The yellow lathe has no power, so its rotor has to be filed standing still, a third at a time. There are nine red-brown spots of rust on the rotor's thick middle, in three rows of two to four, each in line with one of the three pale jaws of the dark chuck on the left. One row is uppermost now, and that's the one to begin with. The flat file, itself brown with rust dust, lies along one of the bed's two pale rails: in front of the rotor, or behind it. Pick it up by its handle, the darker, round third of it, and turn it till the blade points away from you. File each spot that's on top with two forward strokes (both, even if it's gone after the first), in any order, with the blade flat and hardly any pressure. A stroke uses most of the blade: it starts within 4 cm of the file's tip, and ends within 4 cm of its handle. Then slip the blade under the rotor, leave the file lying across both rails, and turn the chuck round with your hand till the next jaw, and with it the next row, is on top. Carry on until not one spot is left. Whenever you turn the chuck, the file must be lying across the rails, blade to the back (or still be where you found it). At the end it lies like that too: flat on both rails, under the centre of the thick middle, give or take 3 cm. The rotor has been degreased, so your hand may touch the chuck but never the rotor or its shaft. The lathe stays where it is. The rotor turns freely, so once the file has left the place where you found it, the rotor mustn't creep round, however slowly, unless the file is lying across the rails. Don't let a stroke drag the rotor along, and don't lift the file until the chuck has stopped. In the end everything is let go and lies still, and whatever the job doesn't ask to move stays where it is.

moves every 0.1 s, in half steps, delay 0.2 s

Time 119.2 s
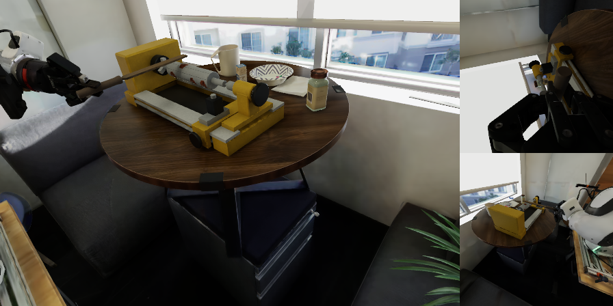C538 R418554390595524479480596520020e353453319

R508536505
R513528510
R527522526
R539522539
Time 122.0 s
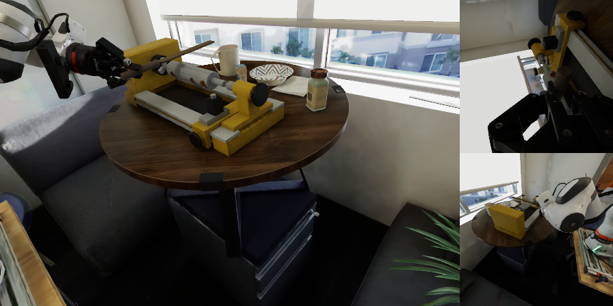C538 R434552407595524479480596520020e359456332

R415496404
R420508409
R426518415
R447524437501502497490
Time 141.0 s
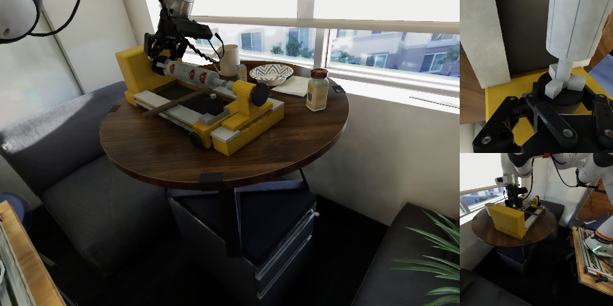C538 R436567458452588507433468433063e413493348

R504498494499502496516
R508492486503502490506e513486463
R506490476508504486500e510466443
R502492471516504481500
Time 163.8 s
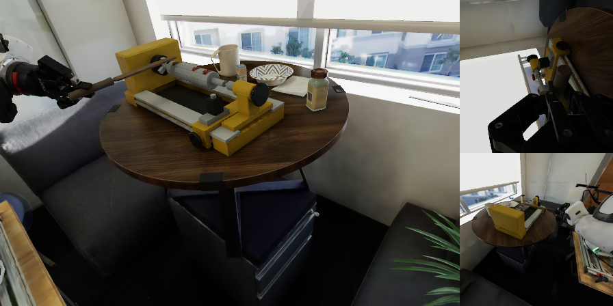C538 R412553391596523485480596518020e351453317

R503494514
R503498507
hold
R501496497
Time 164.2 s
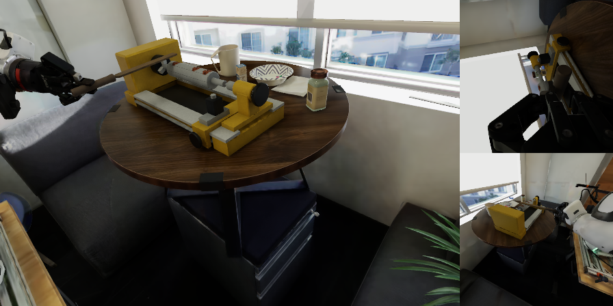C538 R413553394596523485480596518020e352453319

R500496496
R498494494
R499494496
R499496496
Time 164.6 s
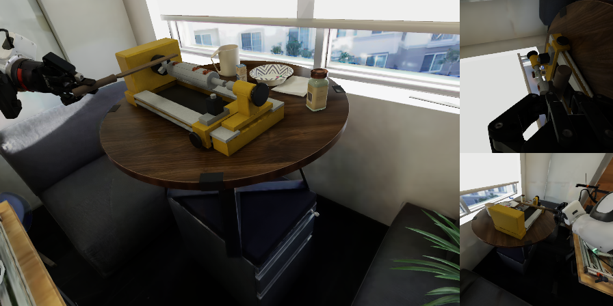C538 R413553395596523485480596517020e352453320

R497496497
R497498497
R497498499
R497498499
R501516502500502500490
R502534506
R505542507
R505548509
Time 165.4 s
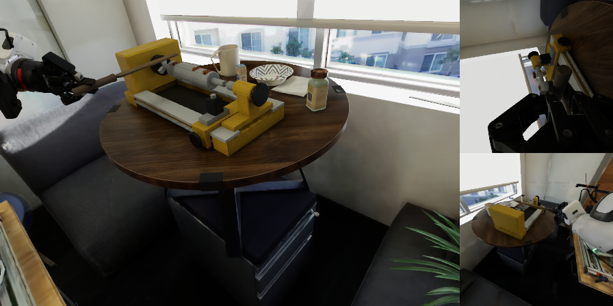C538 R413553394596522484480597517020e352453321

R510544515
R516538519
R530534533
R543534545
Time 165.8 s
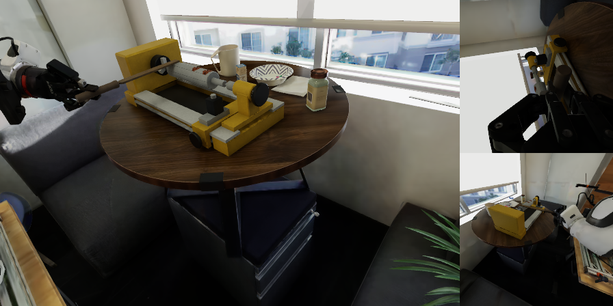C538 R413557395597521485481597516020e353454325

R558532561
R566532571501504504490
R571530578502504506490
R572528581502502506490
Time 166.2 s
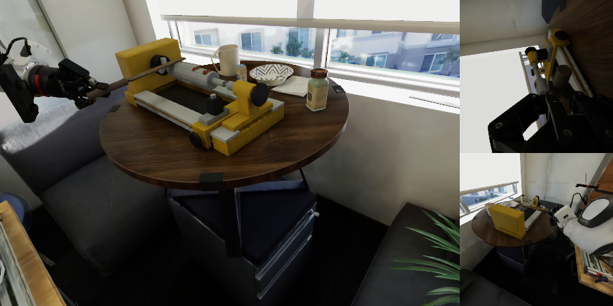C538 R419558401597520485483597516020e356456331

R572526581500502506490
R571524582
R570522580
R570522580
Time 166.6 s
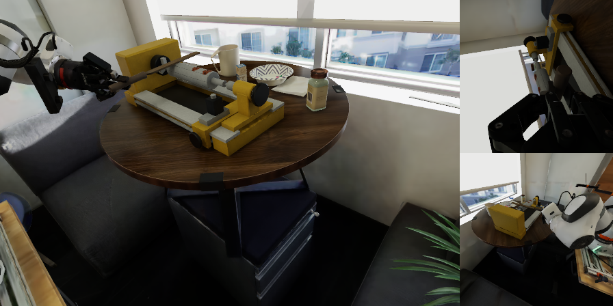C538 R429558412597520484483597517020e359458339

R566522575
R562522570
R548522557
R537520546
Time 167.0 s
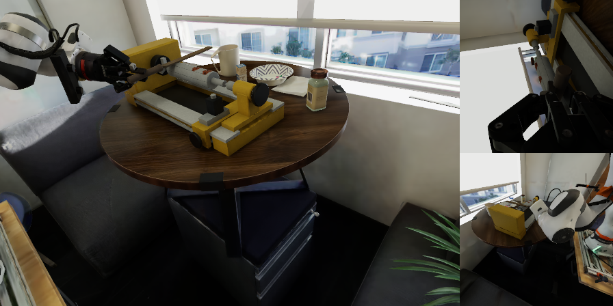C538 R438558421596520483482597517020e363461345

R522498528
R510476513
R486468486
R465466460
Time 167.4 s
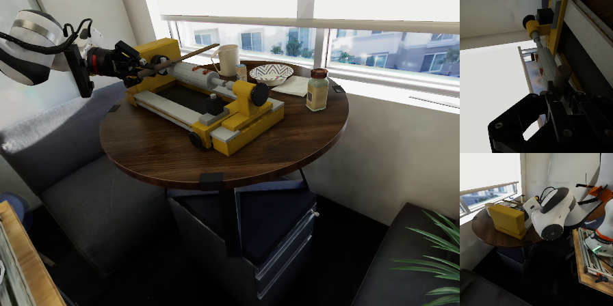C538 R442556426596521483482597516020e364463347

R452470442
R435480422
R427486412
R423492408
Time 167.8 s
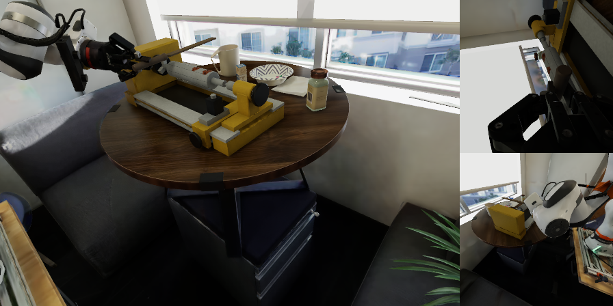C538 R438551423596521484482597517020e362460342

R422498404
R424502403
R426504404
R429510405507502502490
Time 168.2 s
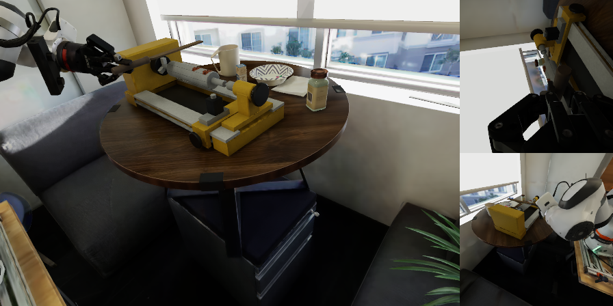C538 R427550412596522484481597514020e358456333

R430512407507502502490
R434524414506502500490
R438534419506502500490
R459544443507502502490
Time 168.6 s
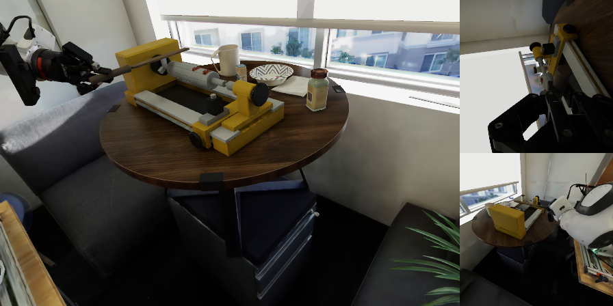C538 R418551401596522484480597514020e354454326

R477548464510502503490
R495540481510502503490
R499536492508504503490
R506536504506502504490
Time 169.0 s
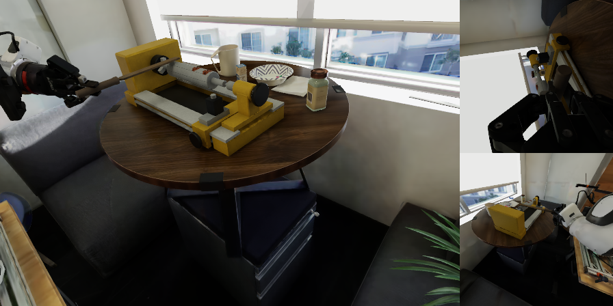C538 R413555395596521484481597515020e353454324

R511538513506502504490
R528538532506502504490
R543538550506502504490
R558536566507502506490
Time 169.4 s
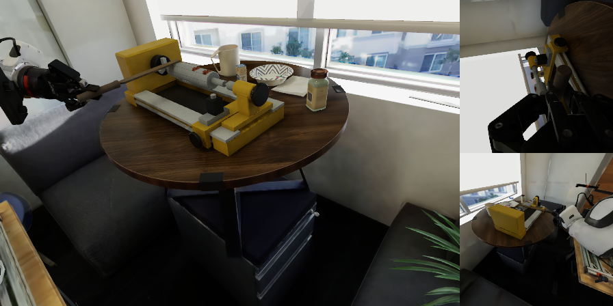C538 R414557396597521484482597515020e354454326

R568536575507504506490
R572534579505504507490
R572532581502502506490
R571528582
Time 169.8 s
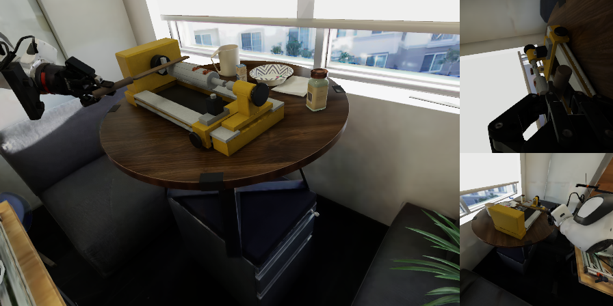C538 R422558404596521484481597517020e356456333

R570526580
R570524580
R570522580
R566522575
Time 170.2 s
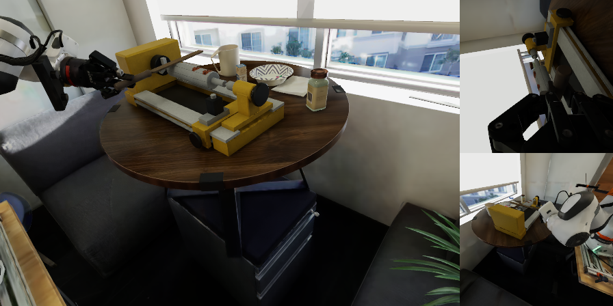C538 R432558414596521484482597518020e360459340

R559522569
R547522555
R534520543
R518498525
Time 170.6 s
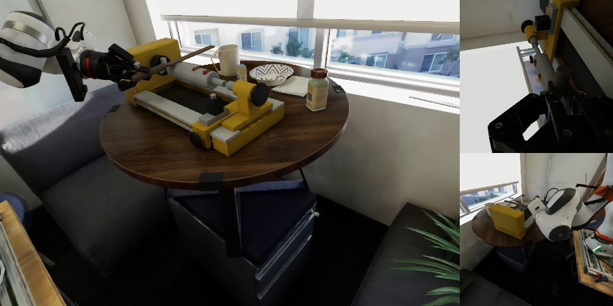C538 R440558423596522484481597518020e364462346

R510474513
R495466481501504504490
R483464446501508502490
R475466420499512503490
